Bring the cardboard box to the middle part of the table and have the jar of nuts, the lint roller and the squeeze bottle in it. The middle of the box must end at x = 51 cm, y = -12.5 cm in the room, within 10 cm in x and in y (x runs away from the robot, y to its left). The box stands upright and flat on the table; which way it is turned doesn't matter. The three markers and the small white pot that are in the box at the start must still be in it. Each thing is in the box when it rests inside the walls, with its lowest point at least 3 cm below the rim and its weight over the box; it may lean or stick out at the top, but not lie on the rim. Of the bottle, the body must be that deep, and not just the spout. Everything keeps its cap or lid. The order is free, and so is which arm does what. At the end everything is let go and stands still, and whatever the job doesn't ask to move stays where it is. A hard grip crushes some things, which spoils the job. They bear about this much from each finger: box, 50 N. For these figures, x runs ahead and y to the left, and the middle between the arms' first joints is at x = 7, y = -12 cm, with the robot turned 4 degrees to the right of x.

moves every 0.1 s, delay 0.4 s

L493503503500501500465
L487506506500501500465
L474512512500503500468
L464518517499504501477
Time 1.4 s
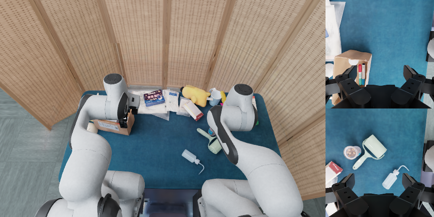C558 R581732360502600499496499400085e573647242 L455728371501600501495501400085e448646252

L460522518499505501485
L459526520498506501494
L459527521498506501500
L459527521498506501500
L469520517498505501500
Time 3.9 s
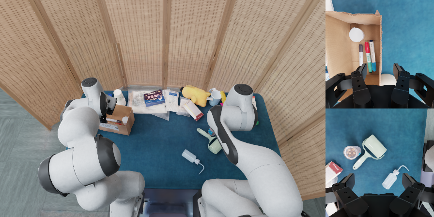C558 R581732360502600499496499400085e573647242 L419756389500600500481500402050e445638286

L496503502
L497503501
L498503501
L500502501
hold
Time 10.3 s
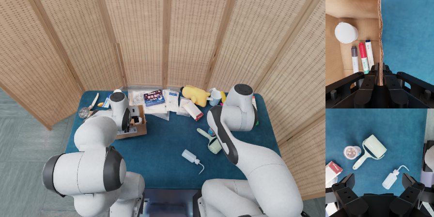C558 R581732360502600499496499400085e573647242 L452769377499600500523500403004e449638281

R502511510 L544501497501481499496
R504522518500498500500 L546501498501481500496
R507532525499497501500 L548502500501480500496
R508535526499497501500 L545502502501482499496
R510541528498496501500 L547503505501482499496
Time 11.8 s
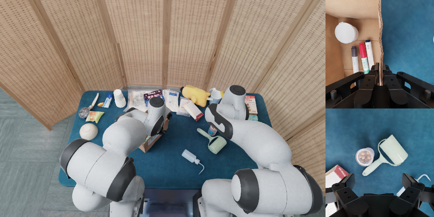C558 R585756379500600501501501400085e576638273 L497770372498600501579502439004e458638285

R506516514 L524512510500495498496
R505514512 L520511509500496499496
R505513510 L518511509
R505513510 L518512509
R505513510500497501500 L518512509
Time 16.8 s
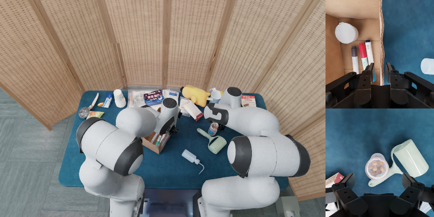C558 R588774388499600500506500400085e578640296 L511778376500600500586500449030e462640301

R501518508 L502466498
R500510508 L503465498
R500506508 L504468497
R500505509 L505474496
R500505508 L505483496497501498500
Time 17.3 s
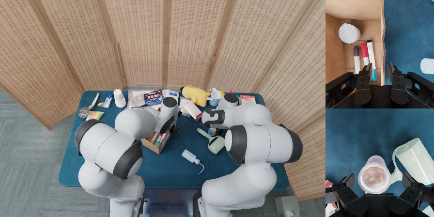C558 R588786387500600499505499400085e578642304 L510774376499600501586502450030e462639297

R500505507 L505487496497501498500
R500505506 L505489496497501498500
R500503504 L505489497497501498500
R500502502 L506488497497500498500
L506487497497500498500
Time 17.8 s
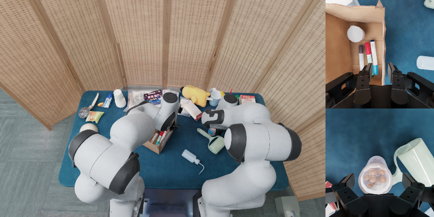C558 R588786388500600500506500400085e578642306 L510765376499600503586503450030e460639289

L506487497497500499500
R500498499500500500460 L506490497497501499500
R499498499500500500460 L506493497497501498500
R499498499500500500460 L506496497497501498500
R499498499500500500460 L505498497497501498500
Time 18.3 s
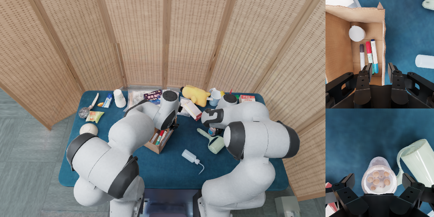C558 R588788389500600500506500400083e578643308 L509761376498600502587503450030e460638286

R500498499500500500460 L505498497497500498500
R499498499500500500460 L506498497497500498500
R499499499500500500460 L505498498
R500499499500500500460 L504499499
R500499499500500500460 L503500500
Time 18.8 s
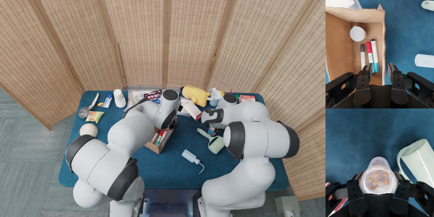C558 R588788389500600500506500400052e578643308 L510760376499600502586502450030e459638285

hold
hold
hold
hold
hold
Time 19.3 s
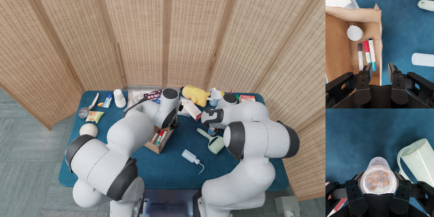C558 R588788389500600500507500400052e578643308 L511759375500600500586500449030e459638285

hold
hold
hold
hold
hold
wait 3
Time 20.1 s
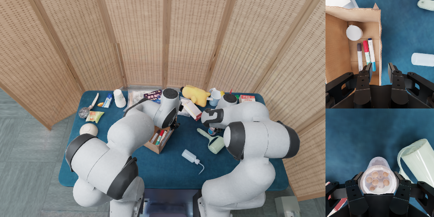C558 R588787389500600500506500400052e578643307 L511760375500600500586500450030e459638285

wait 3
R500492500 L493495499
R500484500500501499490 L486490499
R496472500501502499490 L473484496500500500540
R493462500502504498490 L462479492500501500540
R491457499502505498490 L456476489501501500540
R485456498503507497490 L451477486502500501540
R480458497504508497490 L448480483502500501536
R476460496504509497490 L447482481501500501527
R480471495503507497490 L458487482501500501519
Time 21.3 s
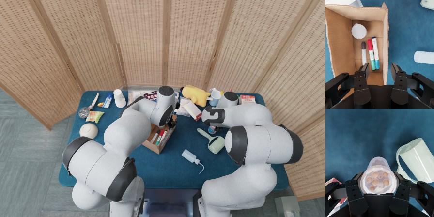C558 R587779390500600501505501400052e578641301 L504756377501600498586499449049e457639282

R477473496503508497490 L458489483501500501511
R474475496503508497490 L456490482
R469473497504509497490 L451490482
R474478498503507498490 L458492484
R471478498503508497490 L455492484
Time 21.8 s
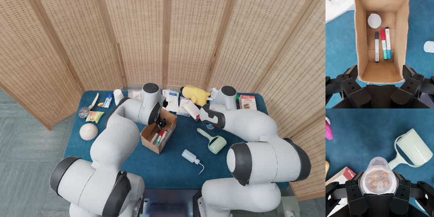C558 R579764390503600506496507400052e576638287 L487749374501600499587498450085e454640269

R470479497503508497490 L454492483502501502500
R465477498504509497490 L449491482502501502500
R471481499503507497490 L457493484502501502500
R469481500504508497490 L456493483501501503500
R467482501504508497490 L455493483501501503500
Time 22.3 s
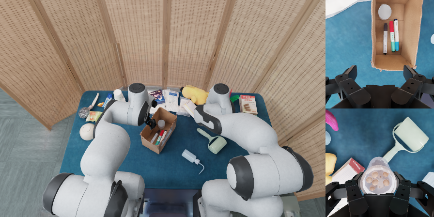C558 R570756389505599510488510401052e574638280 L474746372502600498587498450085e452642262

R462481502504509497490 L450493482501501503500
R468484503503507498490 L459495484
R464484504503508498490 L458495483
R462484504504509498490 L457495482
R457484504504510497490 L454495482500501503500
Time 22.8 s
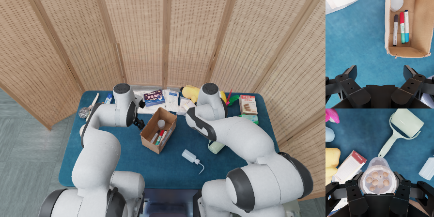C558 R558750388509599514481516403052e572638274 L459743369502600499587498450085e452645255

R451485504504510497490 L459496483
R449486504505510497490 L467497485
R448489505505510497490 L475498487
R448493506504510497490 L484499489
R447496507504511498490 L490500490
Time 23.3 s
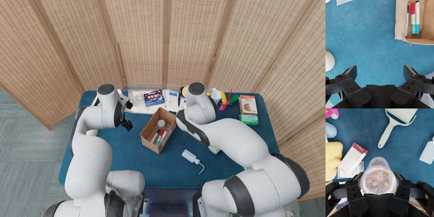C558 R544745388513598518472521406052e569639273 L443741367502600499587498450085e453647251

R446499508504510498490 L494500491
R460500509502508499490 L495500492
R463502509501507500490 L495500492
R467503509501507500490 L495500492
R467503509502507499490 L496500493
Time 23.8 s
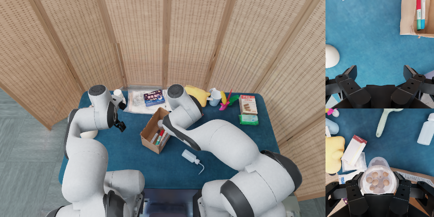C558 R527741387519595523464529411052e566639274 L438740365502600500587498450085e453647250

R468503508502506499490 L497501494
R470503507501506499490 L499501496
R475502507501505500490
R479502507501504500490
R481502507501504500490
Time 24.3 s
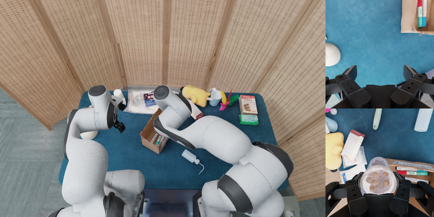C558 R517742388522594525458532415052e565639280 L437740364500600499586500450085e454648249

R481502506501504500490
R481502506501503500490
R480502506501503500490
R483502506
R486502506
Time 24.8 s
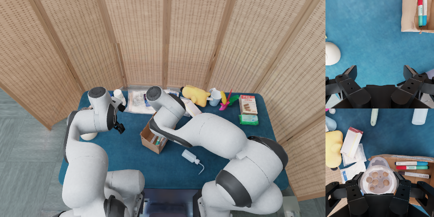C558 R511742388523594525455534417052e564639284 L437740363500600500586500450085e454649247

R489502506
R491502506
R492502505
R494502503
R498501502
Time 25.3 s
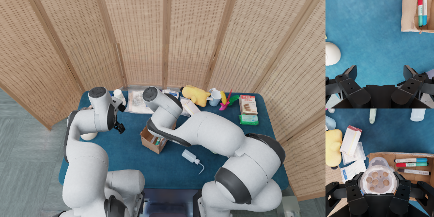C558 R509742389524594526454534418052e563639286 L437740363500600500586500449085e454649247

hold
R502499501
R502498500 L500499502
R501498499 L500499502
R501499498 L500499502
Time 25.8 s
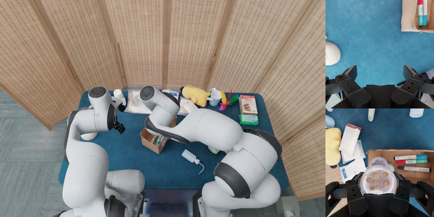C558 R506743390524594525453534418052e563640289 L437741363500600499586500449085e454649248

R501499499 L500499502
R502499499
R502499499
R502499499
R502499499
R502499499
R502499499
R502499499
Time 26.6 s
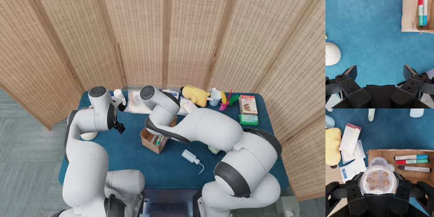C558 R506743390524594525453534419052e563640289 L437740363500600499586500449085e454648248

R502500499
R501501499
R501501499
hold
hold
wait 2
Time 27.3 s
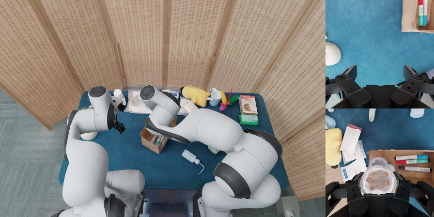C558 R507742390524594526453534419052e563639289 L437740364500600500586500449085e454648248

R500506500
R500513500
R500527500
R499539502
R498549504
R498556506
R497543506
R497543508499502503490
R498544509500502503490
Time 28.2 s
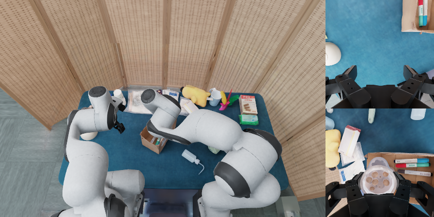C558 R509750389526593526455535418052e563640291 L437740364500600500586500449085e454648248

R498548509500502503490
R498551507500501503490
R496543505499501503490
R495538504500502503490
R494532504500502503490
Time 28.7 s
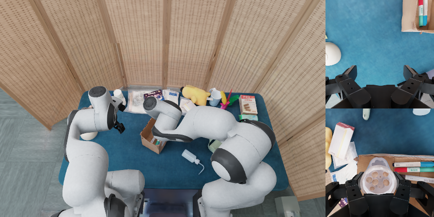C558 R510764390526593526455535418052e563642301 L437740364500600500586500449085e454648248

R493528504500502503490
R492525504
R491522504
R491517504
R490516504
